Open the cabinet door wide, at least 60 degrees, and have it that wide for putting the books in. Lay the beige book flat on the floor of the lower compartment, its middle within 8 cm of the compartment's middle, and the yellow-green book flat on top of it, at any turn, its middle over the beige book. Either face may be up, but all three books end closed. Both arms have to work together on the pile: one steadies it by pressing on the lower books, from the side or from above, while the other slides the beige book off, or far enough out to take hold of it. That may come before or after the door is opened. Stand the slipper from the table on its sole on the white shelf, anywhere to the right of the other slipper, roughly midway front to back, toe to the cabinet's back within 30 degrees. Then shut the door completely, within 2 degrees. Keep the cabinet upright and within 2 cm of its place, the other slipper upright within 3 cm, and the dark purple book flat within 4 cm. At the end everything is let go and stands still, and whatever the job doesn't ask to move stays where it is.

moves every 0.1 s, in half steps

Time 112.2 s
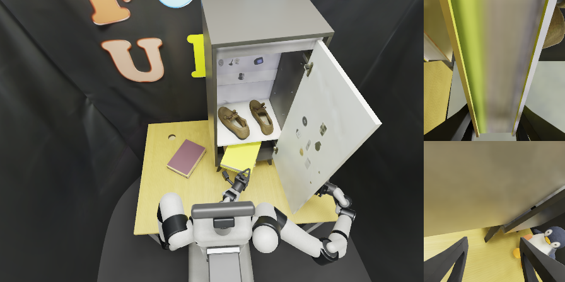C556 R611772376422526557531437571053e599742286 L541776390555501584500400501035e443769304

Re500500502 L529514481e518502509
Re500500502 L519504483e493492520
Re500500502 L508500492e491492524
Re500500502 L506504492e491490524
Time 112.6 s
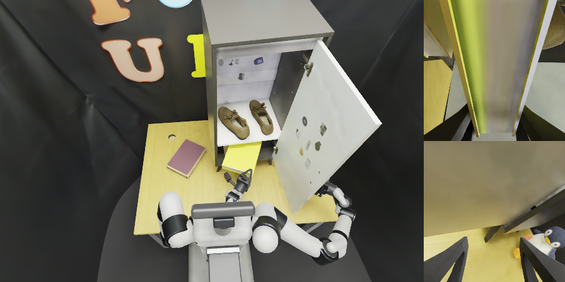C556 R611772376422526557531437571053e599742286 L543776390554501584499400501035e445769307

L527520489500488504490
Re500500502 L527522487498488502490e538506504
Re500500502 L518506495498492498490e519500515
Re500500502 L506490498e495490528
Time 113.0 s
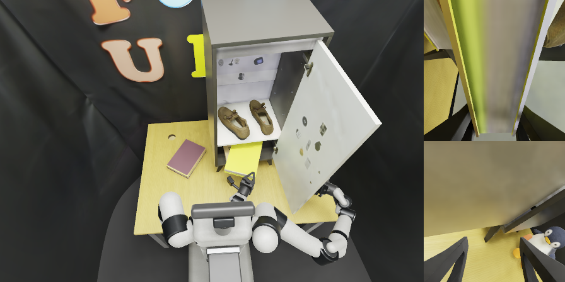C556 R611772376422526557531437571053e599742286 L546780387550503587500400503035e449769308

Re500500502 L502488504e492488532
Re500500502 L502494502e492488532
L522508501500486502490
Re500500502 L520508501500484502490e542504510
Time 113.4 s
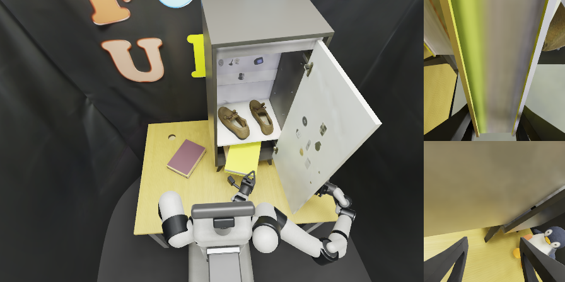C556 R611772376422526557531437571053e599742286 L547779389546502589501400501035e450768312

Re500500502 L512500499498492498490e519496517
Re500500502 L502494496e495488528
Re500500502 L496498504e490486532
L512510507502482504490
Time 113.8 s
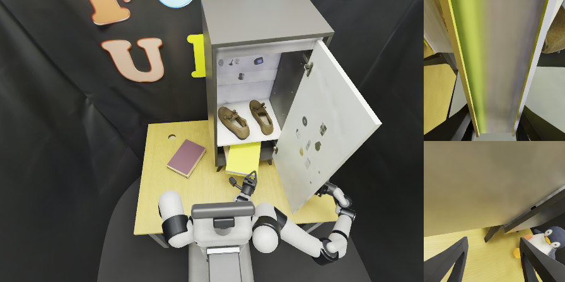C556 R611772376422526557531437571053e599742286 L548780389541502591500400502035e453768315

Re500500502 L514510503502484502490e544500510
Re500500502 L514500497500494498490e523496515
L513506515502484500490
Re500500502 L507506522502482502490e545496516
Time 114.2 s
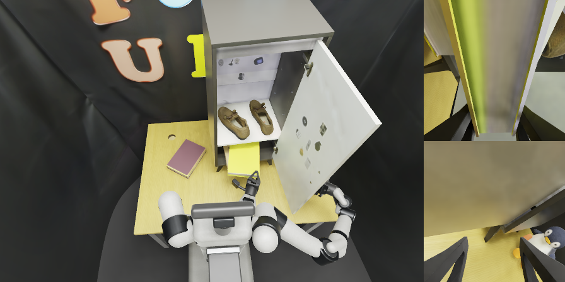C556 R611772376422526557531437571053e599742286 L551781390534502594500400502035e461768315

Re500500502 L505502512500490500490e523492521
L513504515502484500490
L510514545504478502490
L503512558500482500490
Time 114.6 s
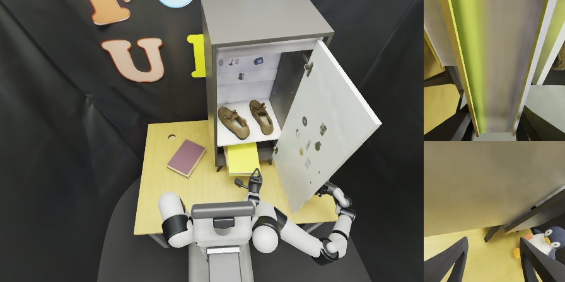C556 R611772376422526557531437571053e599742286 L552785397520503598501400503035e471767317

L495506554502490500490
L500502536502494500490
L507510520
L505514516500498500490
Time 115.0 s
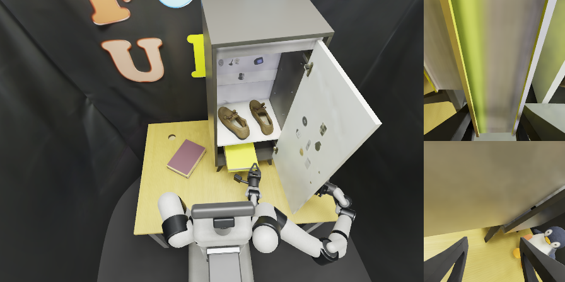C556 R611772376422526557531437571053e599742286 L551787405515502599500400502035e475766319

L501516514
L501512510502496500490
L502512506
L504514498
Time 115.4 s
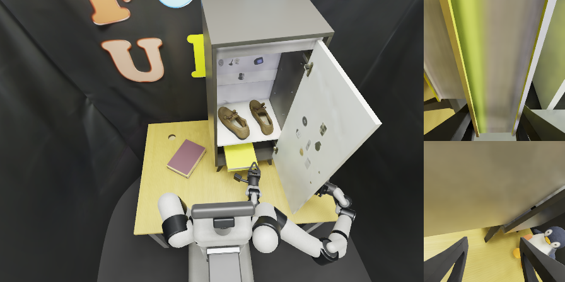C556 R611772376422526557531437571053e599742286 L551789408513501599500400501035e478766319

L502518496
L502522496
L502524496
L502522494
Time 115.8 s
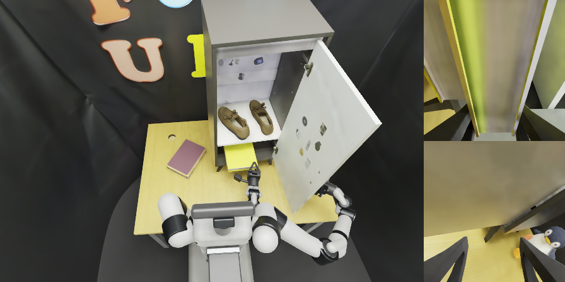C556 R611772376422526557531437571053e599742286 L551790408513499599500400499035e479766319

L502520492494502502490
L502518492494502502490
L500518494494500502490
L500518494494500502490
L500518494494500502490
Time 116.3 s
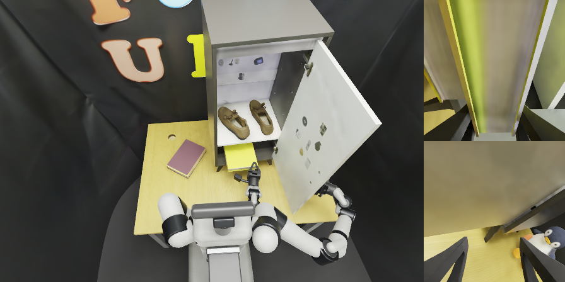C556 R611772376422526557531437571053e599742286 L551790408513499599500400499035e479766319

L500514494
L500514494
L500512494
L500512494
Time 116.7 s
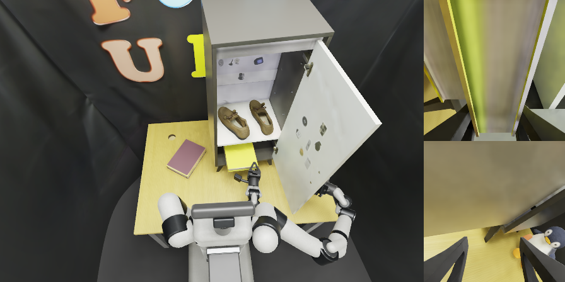C556 R611772376422526557531437571053e599742286 L551790408513499599500400499035e479766319

L500510496
L500508496
L500508496
L500508496
L498508498
L500508498
L500508498
L500506498
L498506498
L500506498
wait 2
L500504498
L500504498
L500504498
hold
L500502500498502500514
L500504500498502500513
L500502500498500500512
